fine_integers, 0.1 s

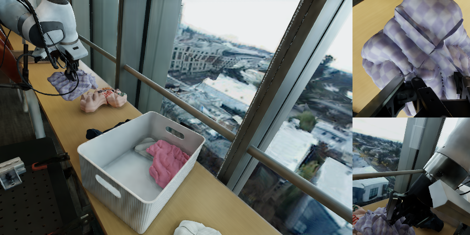R 455 483 208, 18 38 -91, 35 84 42, 41. Camera 304 -414 552, 61 63 -49, 78 -58 22
45550,48253,20753,5959,29163,6341,4092

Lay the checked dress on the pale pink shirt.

45985,53018,17962,6102,29080,6600,182
